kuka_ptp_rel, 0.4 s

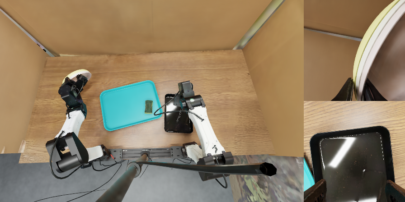R joints 9 74 61 -57 7 21, 291 -227 169, 38 -8 -92, -21 -98 -1, 63. L joints 20 85 43 30 -12 71, 420 431 237, 85 50 -19, -2 -33 -94, 9. Camera 23 -49 940, 33 0 -94, -3 -100 -2

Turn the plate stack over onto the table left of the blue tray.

R: PTP_REL {A1 -4.54, A2 -0.66, A3 0.57, A4 -1.01, A5 -1.59, A6 -4.57}
R: GRIP(63.0)
L: PTP_REL {A1 5.53, A2 8.85, A3 -4.76, A4 21.24, A5 8.36, A6 7.71}
L: GRIP(0.0)
